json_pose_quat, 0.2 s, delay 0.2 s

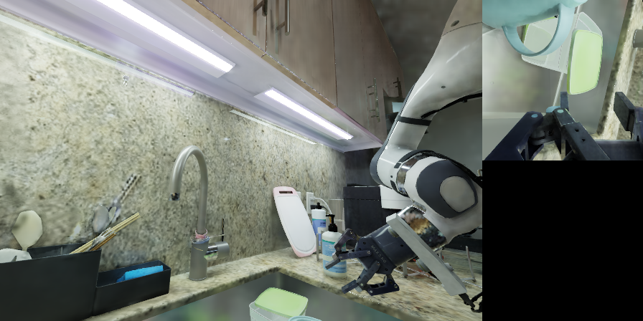R 568 -60 54, 74 29 -60, 58 18 80, 50. Camera 409 455 230, 67 -72 18, -74 -67 4
{"arm": {"position": [0.568, -0.060, 0.054], "rotation": [0.242, 0.520, 0.729, 0.374], "gripper": 0.050}}

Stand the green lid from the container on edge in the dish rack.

{"arm": {"position": [0.582, -0.060, 0.041], "rotation": [0.263, 0.524, 0.721, 0.368]}}
